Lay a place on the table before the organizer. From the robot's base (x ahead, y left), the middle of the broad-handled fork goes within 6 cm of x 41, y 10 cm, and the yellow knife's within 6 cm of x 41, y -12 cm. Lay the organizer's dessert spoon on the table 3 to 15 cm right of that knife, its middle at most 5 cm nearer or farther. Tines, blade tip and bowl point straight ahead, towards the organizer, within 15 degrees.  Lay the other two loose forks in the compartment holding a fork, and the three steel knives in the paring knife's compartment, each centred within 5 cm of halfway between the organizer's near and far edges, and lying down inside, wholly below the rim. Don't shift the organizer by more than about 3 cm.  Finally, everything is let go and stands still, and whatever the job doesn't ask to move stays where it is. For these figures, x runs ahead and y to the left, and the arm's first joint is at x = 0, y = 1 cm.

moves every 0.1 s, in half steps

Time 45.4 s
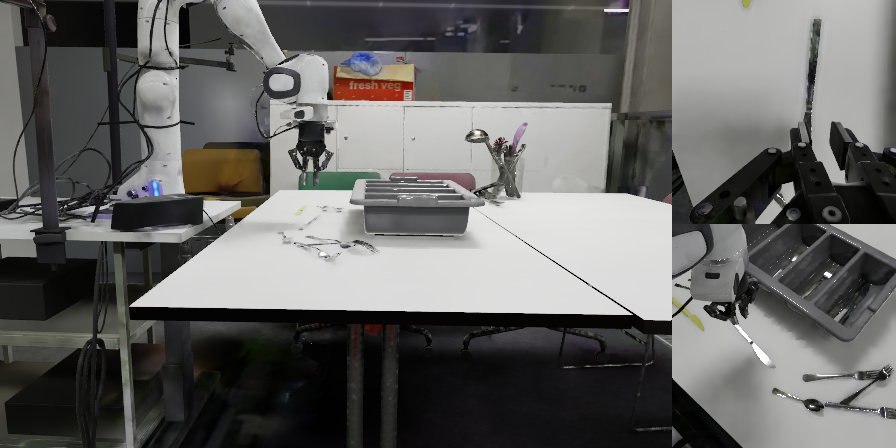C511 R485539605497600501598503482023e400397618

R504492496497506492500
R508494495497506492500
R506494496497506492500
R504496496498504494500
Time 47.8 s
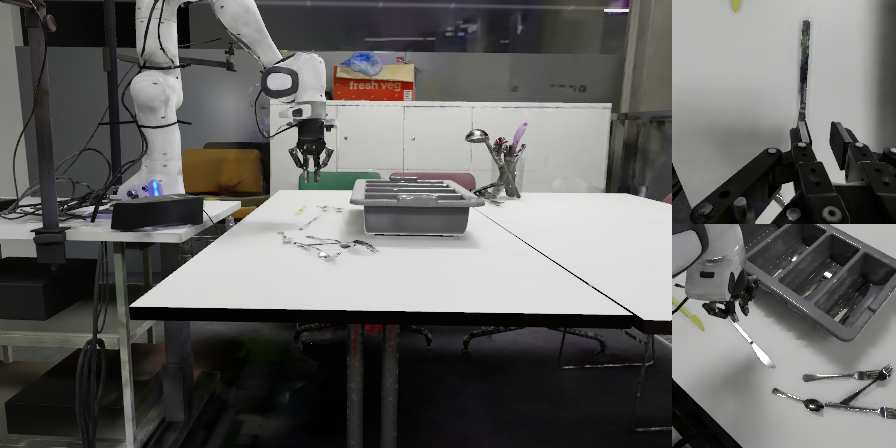C511 R487537605501600500598499479023e398396617

hold
hold
hold
hold
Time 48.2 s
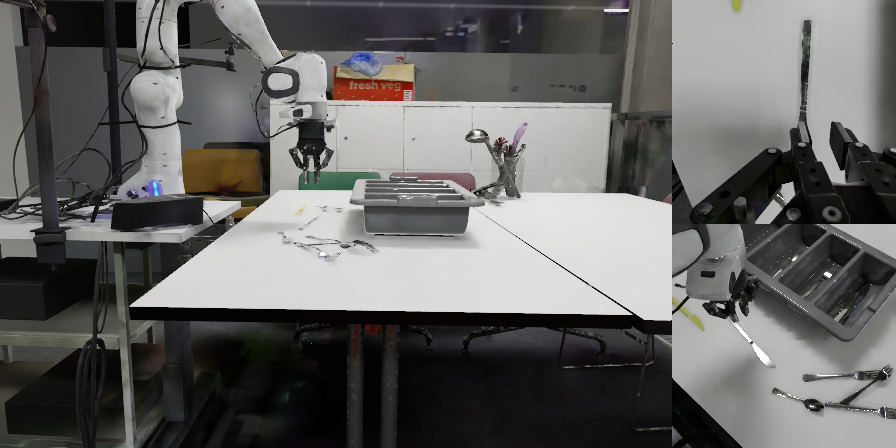C511 R487538605500600500598500479023e399396617

hold
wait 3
R500520496
R500540494
R497578490
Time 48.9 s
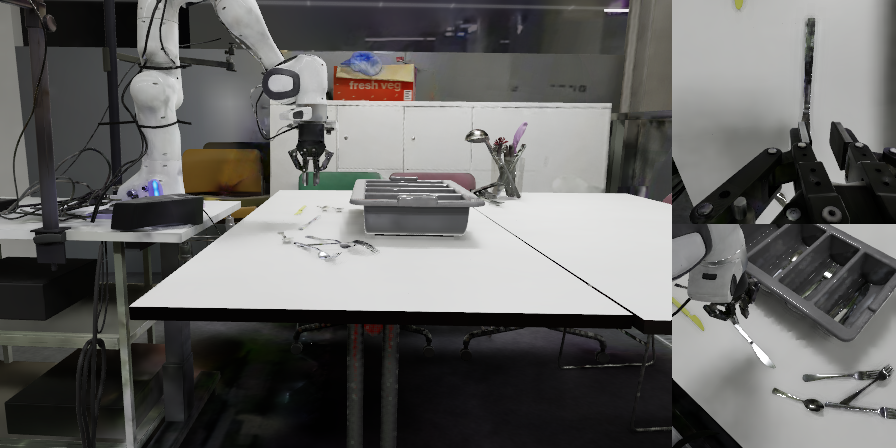C511 R486540605498600500598501479023e401397618

R501610488
R503624490
R503628490
R505606492502496496500
